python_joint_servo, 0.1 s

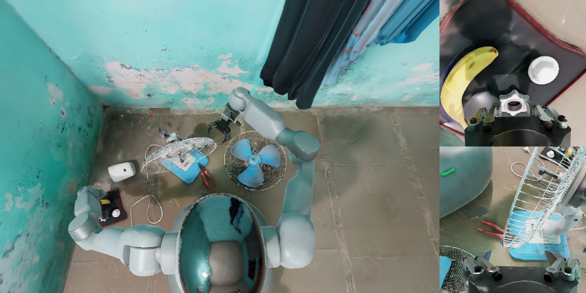R joints 19 72 -59 58 16 17 -81, 510 23 355, -30 39 -87, 61 78 14, 89. L joints 49 -33 18 -31 -6 24 51, 121 729 23, -32 14 -94, -49 -87 3, 39. Camera 69 3 1450, 34 0 -94, -1 -100 0
right.servo_j([0.339, 1.251, -1.022, 1.008, 0.282, 0.305, -1.407])
right.gripper.move(0.089)
left.servo_j([0.849, -0.571, 0.306, -0.533, -0.109, 0.421, 0.896])
left.gripper.move(0.039)

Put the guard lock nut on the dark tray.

right.gripper.move(0.090)
left.servo_j([0.848, -0.571, 0.306, -0.532, -0.110, 0.421, 0.895])
left.gripper.move(0.033)
